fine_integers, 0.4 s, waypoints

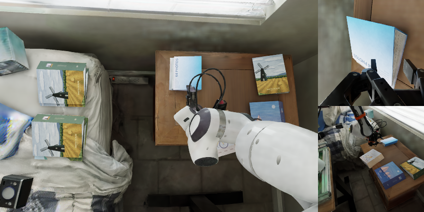R 614 117 21, 77 -5 -64, -64 -7 -76, 47. Camera 427 323 876, 15 -9 -98, -5 -100 8
61418,11729,2115,-17630,16810,-8751,4654

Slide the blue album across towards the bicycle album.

61228,11683,1948,-17633,16863,-8746,4579
